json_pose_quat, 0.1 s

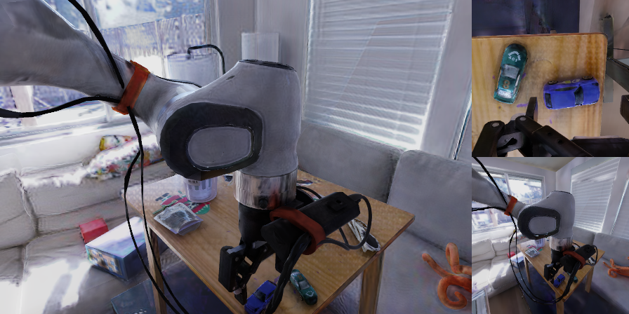R 400 -230 40, -1 0 -100, -100 9 1, 88. Camera 125 -460 415, 64 66 -38, 71 -70 -2
{"arm": {"position": [0.400, -0.230, 0.040], "rotation": [0.001, 0.674, -0.739, -0.003], "gripper": 0.088}}

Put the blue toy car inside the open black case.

{"arm": {"position": [0.402, -0.234, 0.041], "rotation": [-0.001, 0.676, -0.737, -0.001]}}
